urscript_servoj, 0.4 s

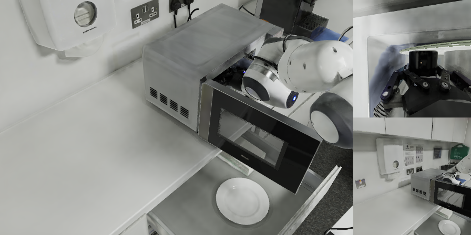R joints 16 30 -31 -107 152 147 -145, 772 -157 97, 96 -2 -29, 2 100 -1, 80. Camera 93 579 848, 55 -44 -71, -62 -78 0
servoj([0.2782, 0.5289, -0.5465, -1.8744, 2.6611, 2.5675, -2.5279])
rq_move(22)

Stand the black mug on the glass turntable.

servoj([0.2804, 0.5195, -0.5487, -1.8857, 2.6614, 2.5669, -2.5324])
rq_move(0)
